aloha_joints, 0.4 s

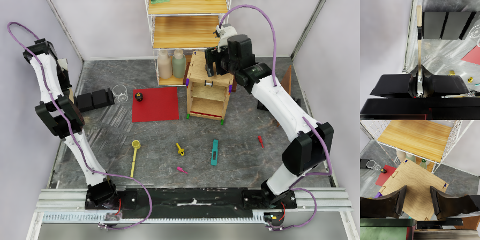R joints 24 94 92 -26 3 0, 440 -102 289, 82 35 -45, 39 -92 0, 69. L joints 25 130 137 -89 -6 9, 378 505 161, 9 14 -99, 29 -95 -11, 6. Camera -189 12 955, 50 2 -87, 0 -100 -3
[0.430, 2.264, 2.395, -1.558, -0.100, 0.159, 0.07, 0.422, 1.646, 1.603, -0.446, 0.050, -0.002, 0.83]

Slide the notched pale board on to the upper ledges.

[0.430, 2.265, 2.389, -1.560, -0.068, 0.163, 0.00, 0.419, 1.657, 1.605, -0.482, 0.039, -0.003, 0.84]
